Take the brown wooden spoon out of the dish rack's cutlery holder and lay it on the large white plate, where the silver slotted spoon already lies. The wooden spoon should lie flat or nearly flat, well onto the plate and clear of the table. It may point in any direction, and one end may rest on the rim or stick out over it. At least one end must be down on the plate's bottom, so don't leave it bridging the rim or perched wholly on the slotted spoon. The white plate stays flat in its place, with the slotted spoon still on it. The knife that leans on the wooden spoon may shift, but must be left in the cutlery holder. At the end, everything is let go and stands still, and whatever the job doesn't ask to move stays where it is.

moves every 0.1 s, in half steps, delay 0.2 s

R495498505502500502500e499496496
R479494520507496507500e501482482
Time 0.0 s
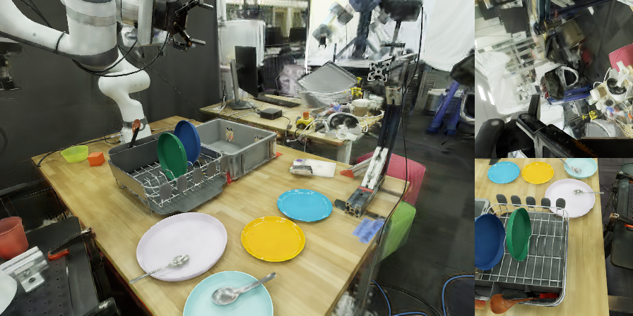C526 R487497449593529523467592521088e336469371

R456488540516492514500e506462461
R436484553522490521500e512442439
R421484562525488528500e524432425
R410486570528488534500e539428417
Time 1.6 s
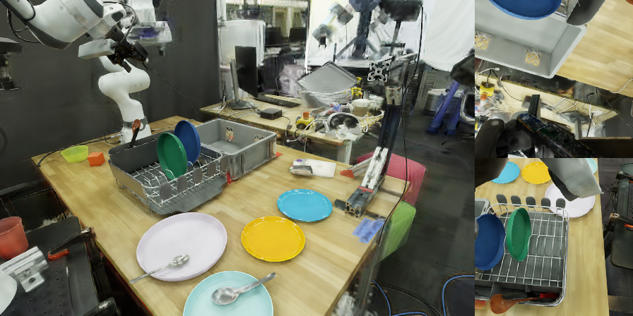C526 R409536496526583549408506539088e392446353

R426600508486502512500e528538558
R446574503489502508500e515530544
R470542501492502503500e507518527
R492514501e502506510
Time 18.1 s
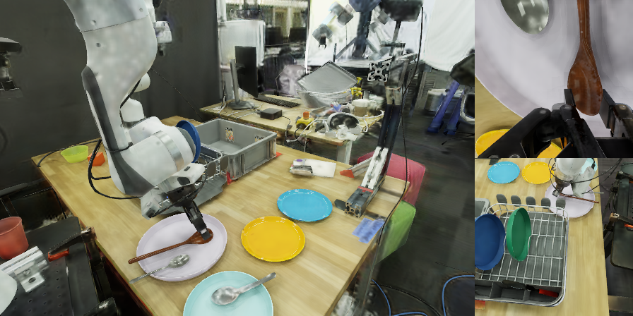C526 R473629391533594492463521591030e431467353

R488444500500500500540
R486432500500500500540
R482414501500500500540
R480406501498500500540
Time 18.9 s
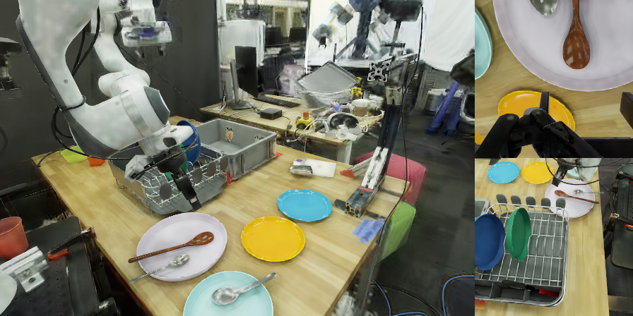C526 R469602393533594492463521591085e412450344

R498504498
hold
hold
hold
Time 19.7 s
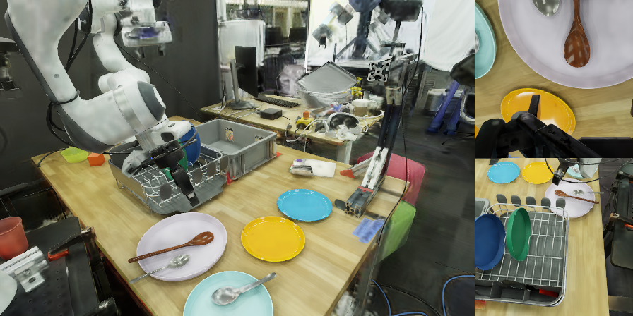C526 R468602392533594492463521591088e410449343

hold
hold
hold
hold
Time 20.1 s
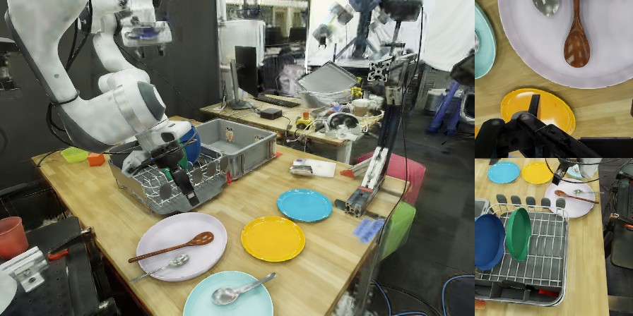C526 R468602392533594492463521591088e410449343

hold
hold
hold
hold
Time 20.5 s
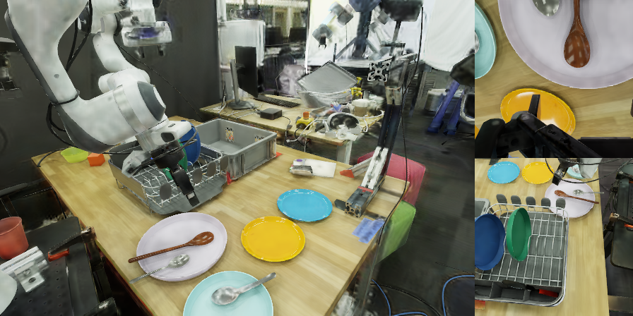C526 R468602392533594492463521591088e410449343

done
